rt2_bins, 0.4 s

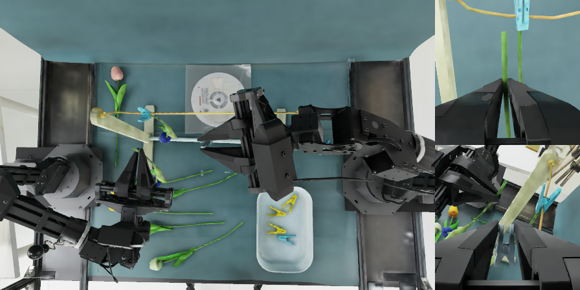R 56 12 501, -6 92 -40, 91 21 36, 12. L 44 159 375, 97 -11 20, -11 -99 -5, 2. Camera 7 -20 975, 10 4 -99, 1 -100 -3

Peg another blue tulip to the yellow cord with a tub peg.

0 154 170 125 145 142 115 219 166 94 130 125 97 106 255
